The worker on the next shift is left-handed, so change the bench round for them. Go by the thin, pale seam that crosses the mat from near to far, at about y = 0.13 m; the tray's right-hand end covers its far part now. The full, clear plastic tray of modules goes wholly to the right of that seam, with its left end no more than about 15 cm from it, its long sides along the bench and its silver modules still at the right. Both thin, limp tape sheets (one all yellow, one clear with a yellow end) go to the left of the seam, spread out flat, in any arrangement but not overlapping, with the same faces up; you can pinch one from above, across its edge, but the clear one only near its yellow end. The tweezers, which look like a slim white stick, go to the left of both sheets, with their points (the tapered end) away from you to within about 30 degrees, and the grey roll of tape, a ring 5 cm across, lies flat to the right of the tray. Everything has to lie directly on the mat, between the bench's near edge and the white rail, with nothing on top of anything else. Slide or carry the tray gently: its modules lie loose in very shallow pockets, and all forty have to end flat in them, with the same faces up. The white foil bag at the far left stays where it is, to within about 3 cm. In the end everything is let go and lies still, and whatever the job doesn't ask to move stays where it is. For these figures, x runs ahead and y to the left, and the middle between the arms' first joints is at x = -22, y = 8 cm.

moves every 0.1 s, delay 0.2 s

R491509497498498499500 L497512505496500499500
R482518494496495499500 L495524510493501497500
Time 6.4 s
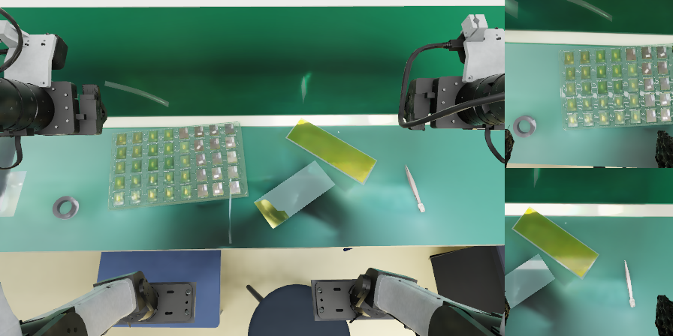C568 R573611316501587550600500498094 L430611311500588548600499503094

R473525491495493498491 L493536515489501496500
R472524490496493497491 L491541518488502495500
R473521490497494497490 L492540519489503495500
R475521491498495496495 L493538519490503494500
R476523492497496496493 L494538519490503494500
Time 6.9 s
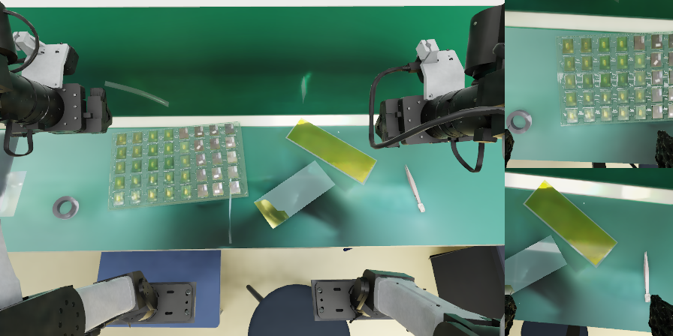C568 R563622312496591540599500511084 L426624316503594534600495505094

R476524492497496496495 L494538518490503494500
R476523492497496497492 L494540517489504493500
R476523492498496497494 L494540516488504493500
R475523492498496497492 L494540516488504493500
R475524493498496497495 L494537518489503493500
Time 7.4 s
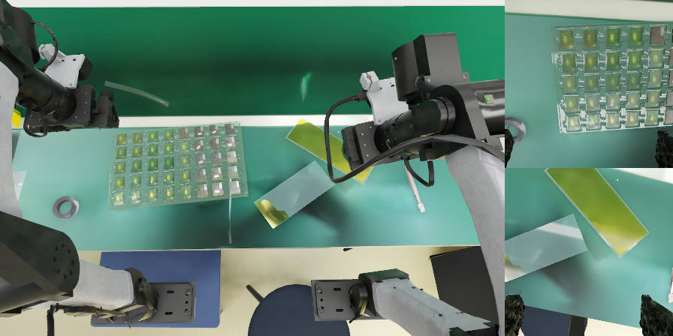C568 R550634307494595531597499523073 L422640322509598518599490505094

R475524493497496497492 L494532520491503493500
R475525493497496497495 L493531520491503493500
R474527494496496496492 L494532518490503493500
R474530494495496496495 L494534516489502492500
R474531494495496496492 L495533513488502492500
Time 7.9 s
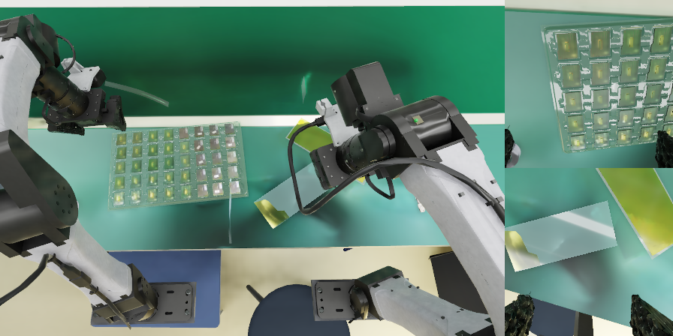C568 R538644302493597524594498534061 L418657330515599503599485505094

R474531494495496496495 L496532509486502491500
R474530494495495496492 L500519500489502492500
R473531494495495496495 L504507493491502493500
R473531493495495497492 L506496487493501494500
R473531492494495497495 L506493488495501494500
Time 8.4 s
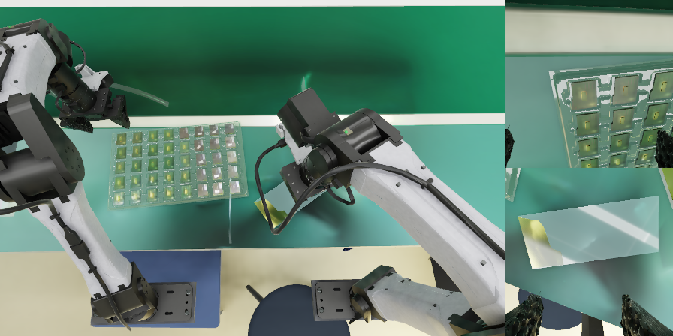C568 R527656298495599514590498544050 L415671338518598493598482506094

R482522494496497498500 L506494489495501495500
R483520494496498498494 L506495489495501495500
R484518493496498499494 L505495490495501495500
R483520491495497499500 L504497492496500496500
R488516492495498499500 L503500493497500497500
